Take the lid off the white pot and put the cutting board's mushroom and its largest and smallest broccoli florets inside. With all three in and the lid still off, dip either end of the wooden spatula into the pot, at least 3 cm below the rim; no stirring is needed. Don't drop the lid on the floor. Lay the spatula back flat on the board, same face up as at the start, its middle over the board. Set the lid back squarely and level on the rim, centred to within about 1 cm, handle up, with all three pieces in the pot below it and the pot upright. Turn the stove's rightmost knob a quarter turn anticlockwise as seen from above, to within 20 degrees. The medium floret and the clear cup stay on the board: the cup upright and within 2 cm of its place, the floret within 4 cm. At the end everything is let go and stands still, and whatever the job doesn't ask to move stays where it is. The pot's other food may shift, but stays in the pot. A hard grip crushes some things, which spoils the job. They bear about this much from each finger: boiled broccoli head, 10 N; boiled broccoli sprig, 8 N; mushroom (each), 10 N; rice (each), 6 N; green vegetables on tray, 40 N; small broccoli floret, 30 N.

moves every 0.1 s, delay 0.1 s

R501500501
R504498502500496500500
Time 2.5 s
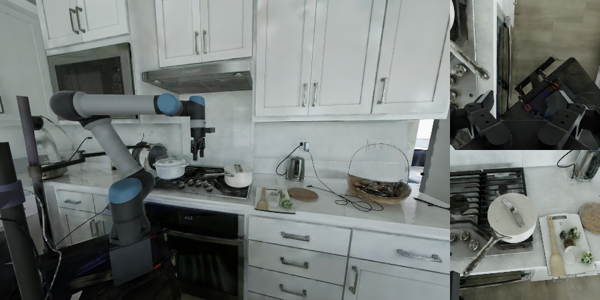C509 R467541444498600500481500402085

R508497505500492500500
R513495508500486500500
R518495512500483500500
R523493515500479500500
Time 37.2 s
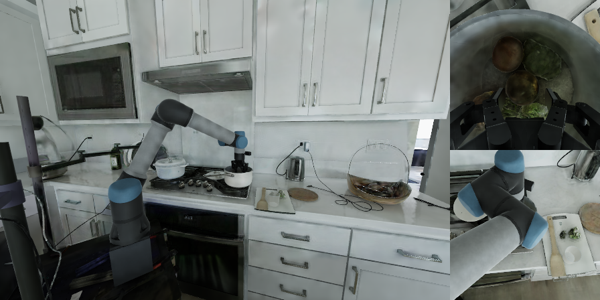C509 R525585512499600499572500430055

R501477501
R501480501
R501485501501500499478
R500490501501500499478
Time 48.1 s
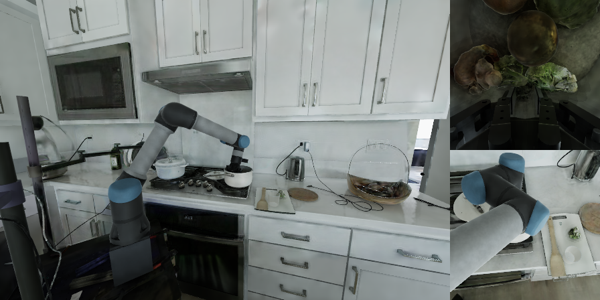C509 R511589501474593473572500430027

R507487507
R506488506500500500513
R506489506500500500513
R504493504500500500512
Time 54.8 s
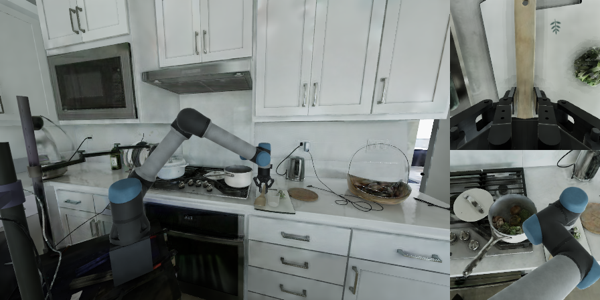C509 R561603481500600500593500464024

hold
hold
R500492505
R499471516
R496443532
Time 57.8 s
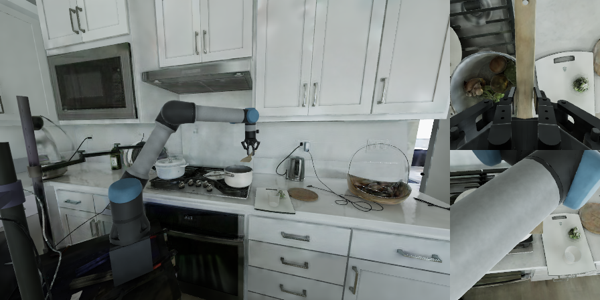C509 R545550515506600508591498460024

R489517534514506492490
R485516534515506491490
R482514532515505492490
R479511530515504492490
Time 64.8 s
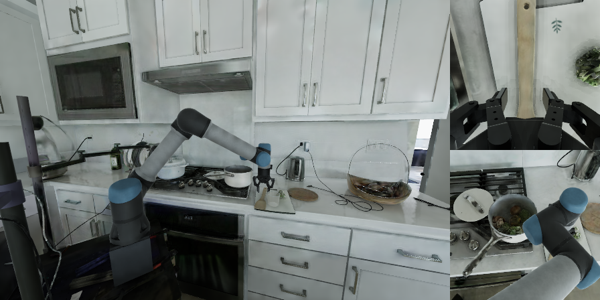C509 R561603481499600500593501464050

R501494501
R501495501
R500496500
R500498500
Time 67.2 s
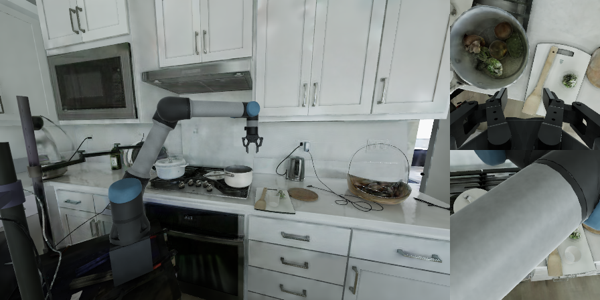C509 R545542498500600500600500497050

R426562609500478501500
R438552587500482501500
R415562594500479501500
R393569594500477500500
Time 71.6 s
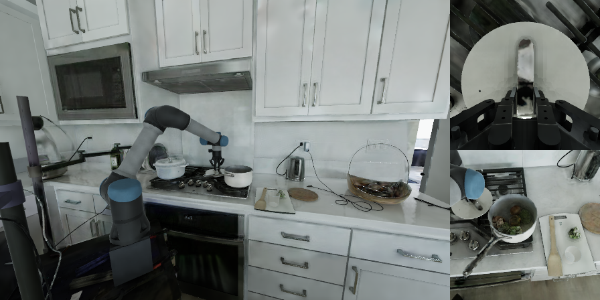C509 R483588558500600500590500544020

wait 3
R505481497
R513440490
R519401480
R515405479
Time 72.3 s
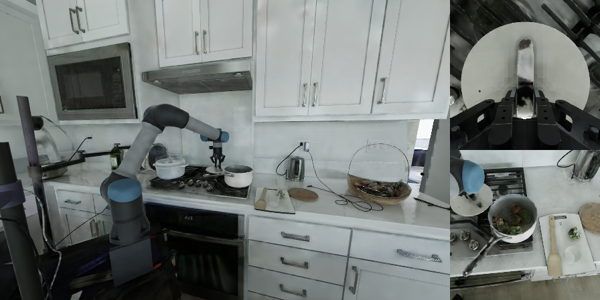C509 R487571555500600500590500544020

R507447486
R502486496
hold
hold
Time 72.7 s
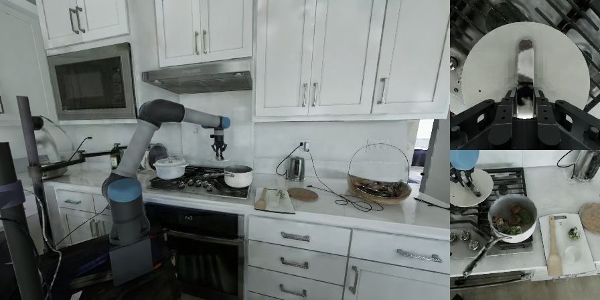C509 R489558551500600500590500544020

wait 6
R511503490500502500490
R540507463500507500490
R571512428500512500490
R586514402500515500490
R577513400500515500490
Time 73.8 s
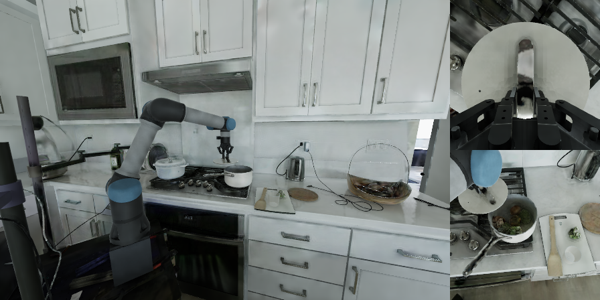C509 R510562531500600500594500533020

R552508425500511500490
R524502463500505499490
R505498491
R499497500
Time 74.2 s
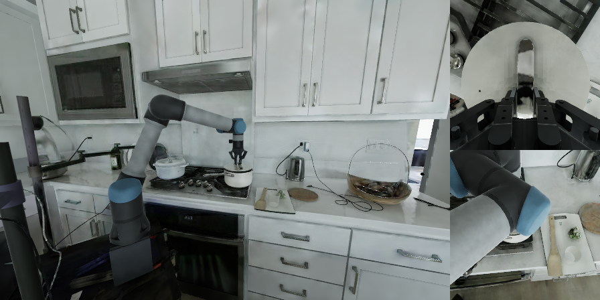C509 R523565512500600500597500524020

R498497500
R499497500
R499497500
hold
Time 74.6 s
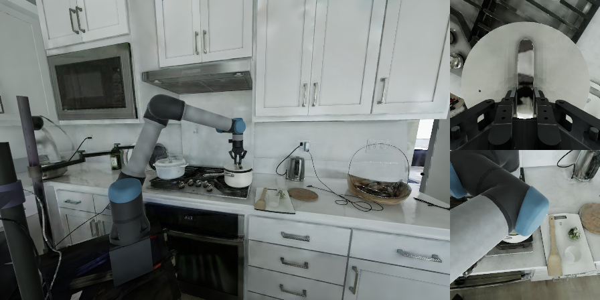C509 R523564512500600500597500524020

hold
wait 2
R500504501
R500512501
R499516501
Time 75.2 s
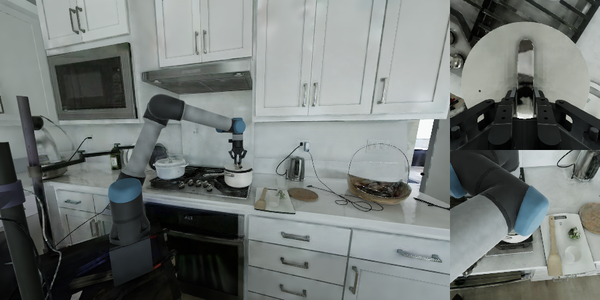C509 R523565512501600500597499524020

R499513500
R500507500
R500504500
R500504500
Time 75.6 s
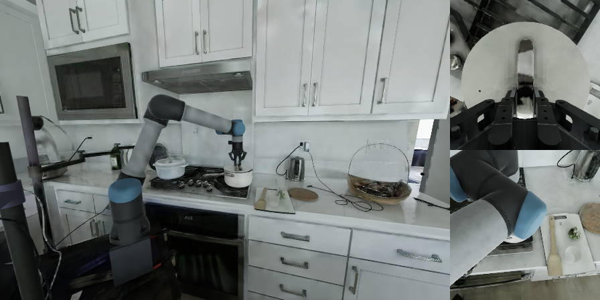C509 R522567512501600500597499524020

R500504500
R501504500
R500503500
R500502500
hold
R500501500500500501516
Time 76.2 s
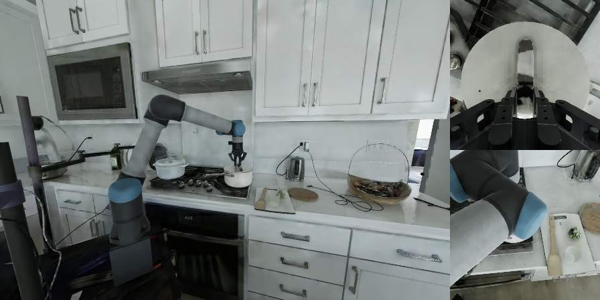C509 R523568512501600500597500524020

R500501500500500501516
R500494500500500500516
R500488500500500500509
R501482500
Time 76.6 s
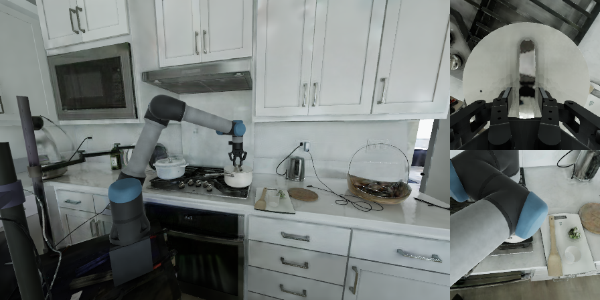C509 R522566512500600500597500524036

R501481500
R501480500
R500481500
R500486500
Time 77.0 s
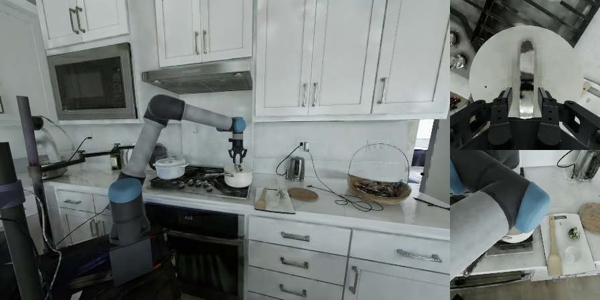C509 R523561512499600500597501524036

R500491500
R500495500
R500495500
R500496499
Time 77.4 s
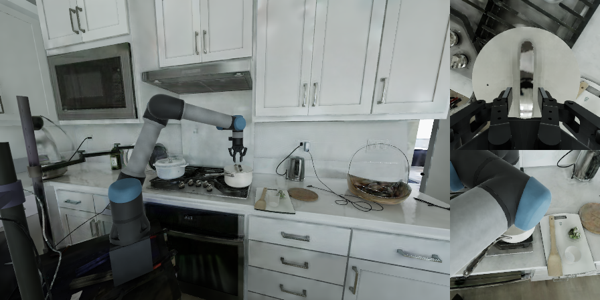C509 R522560512500600500597501524036

R500498500
hold
hold
hold
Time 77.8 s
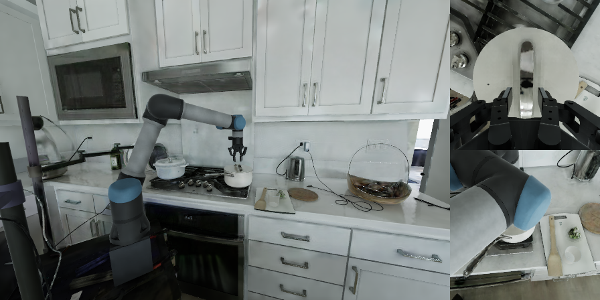C509 R522559512500600500597500524036

hold
R495501500500502500500
R480504501500506500500
R458508501500512500500
R437513499500517500500
R423517496500521500500
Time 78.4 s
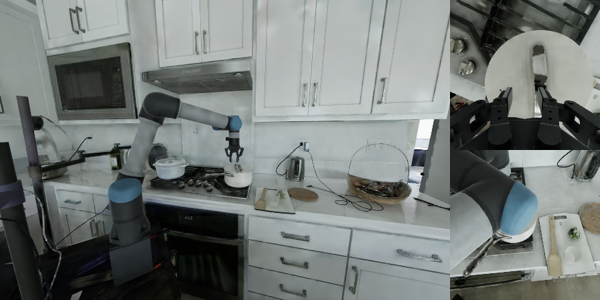C509 R510561512500600500599500512036

R416521491500522500500
R417522488500522500500
R424522485500520500500
R439519486500517500500
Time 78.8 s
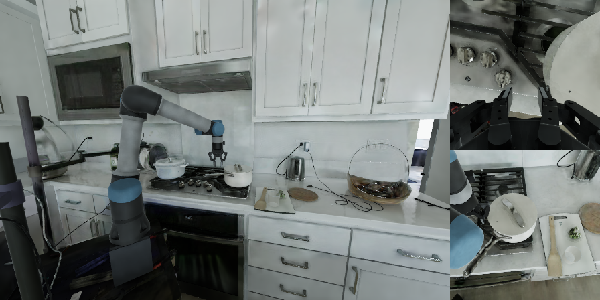C509 R481569508500600500599500485036

R460513490500511500500
R482507495500505500500
R495503498
R499502499
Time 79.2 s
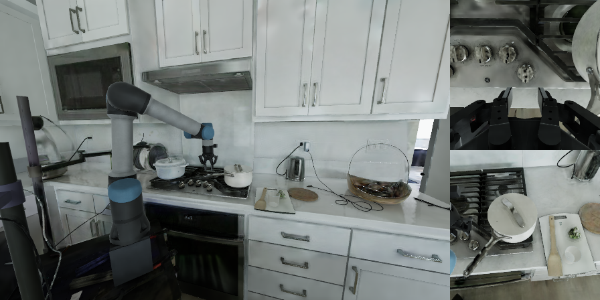C509 R472572506500600500597500476036

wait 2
R500510500
R503533502
R504560502
R502578501499501500500
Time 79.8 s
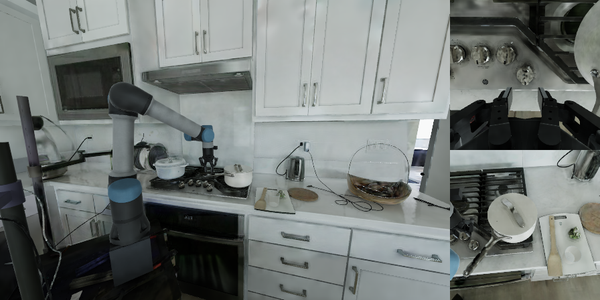C509 R472581507500600500597500476036

R498575497
R497554496499502501500
R498527497
R499509499
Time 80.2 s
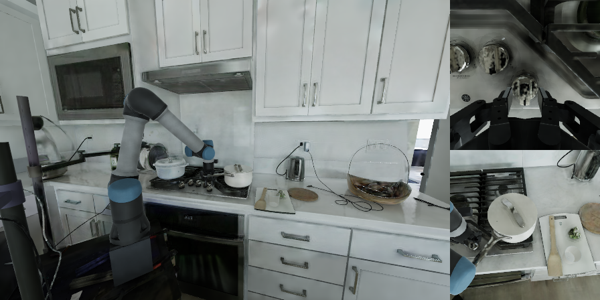C509 R472601506500600500597500474036

R499503499
R499503499
R500502500
R500502500
hold
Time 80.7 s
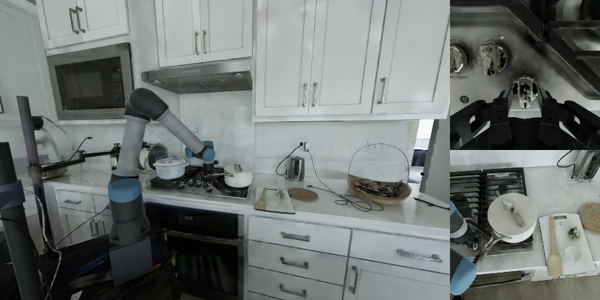C509 R472602506500600500597500474036

hold
hold
R500500500500500500490
R500500500500500500490
R500500500500478500491
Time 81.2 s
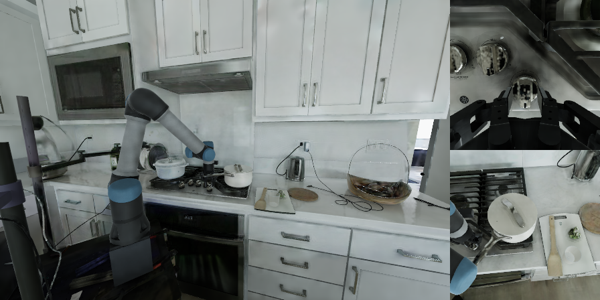C509 R472602506500600500597500474026

R500500500500456500500
R500500500500439500500
R500500500500439500500
R500500500500440500500
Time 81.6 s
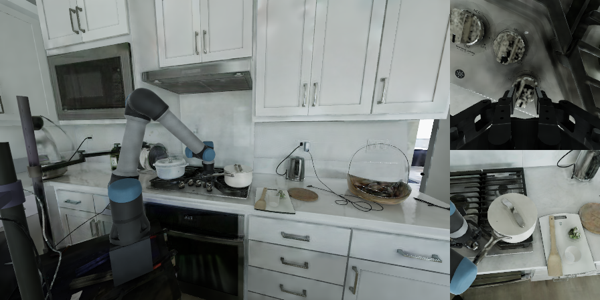C509 R472602506500600499594500534026

R500500500500439500500
R500500500500440500500
R500500500500439500500
R500500500500439500500
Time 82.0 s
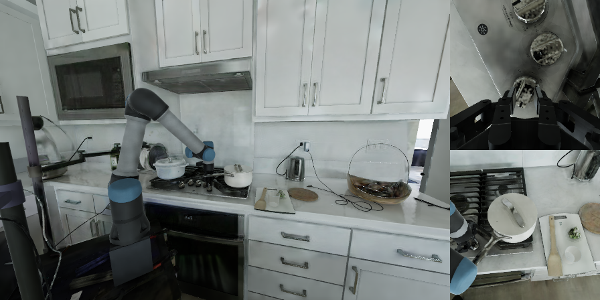C509 R472602506500600500544500590026

R500500500500439500500
R500500500500462500500
R499500500500484500500
hold
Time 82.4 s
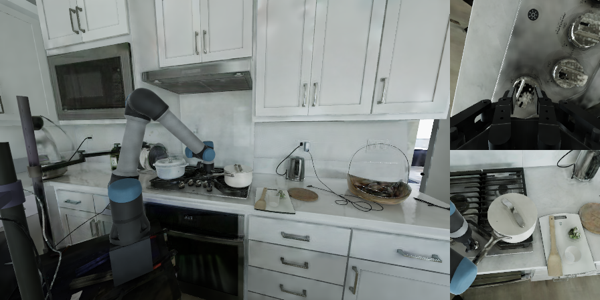C509 R472602506500600500493500600026

hold
hold
R500499500500499500510
R500499500500499500510
R500493500500500500509
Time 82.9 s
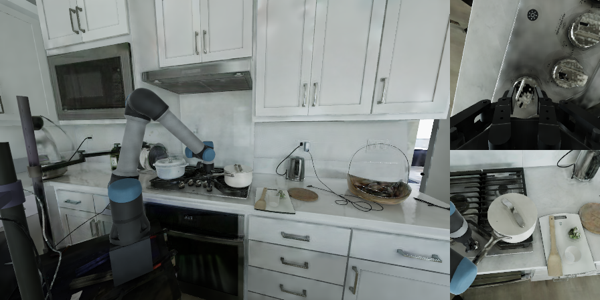C509 R472602506500600500493500600036

R500487500
R500482500
R501481501
R501481501
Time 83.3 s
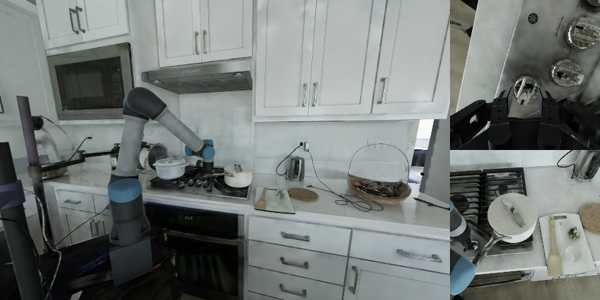C509 R471598505500600499494501600036

R502480501
R501480501
R502480501
R501485501
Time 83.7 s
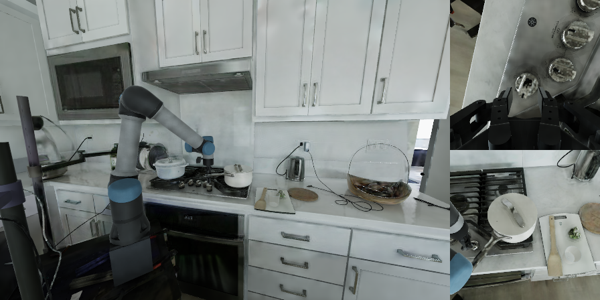C509 R471592505500600499493501600036

R502491501
R502495501
R502496501
R501497501
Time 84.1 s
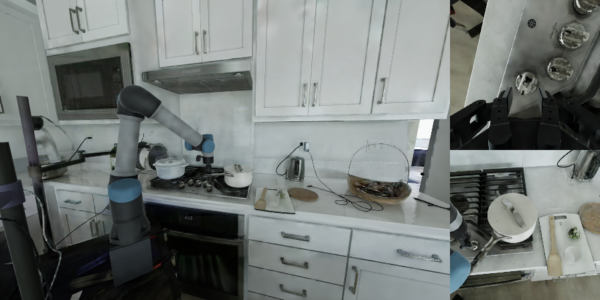C509 R471590506500600499493501600036

R501497501
R502497501
R501498500
hold
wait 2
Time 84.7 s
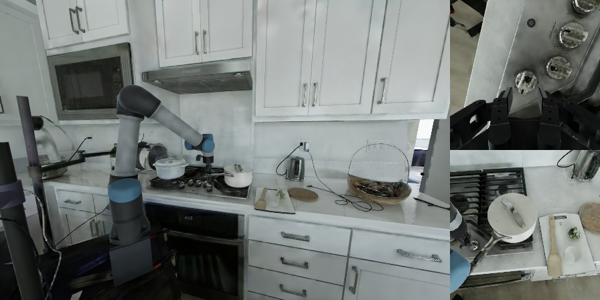C509 R472590506500600500493500600036

hold
hold
hold
hold
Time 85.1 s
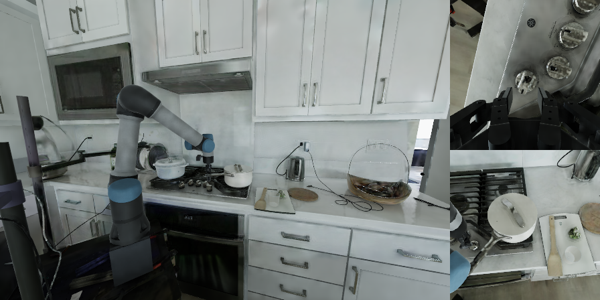C509 R472590506500600500493500600036

hold
hold
hold
hold
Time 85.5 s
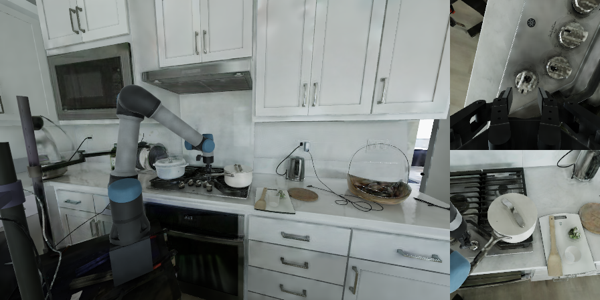C509 R472590506500600500493500600036

hold
hold
hold
hold
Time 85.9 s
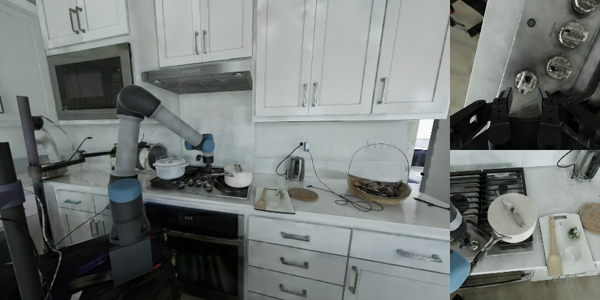C509 R472590506500600500493500600036

done
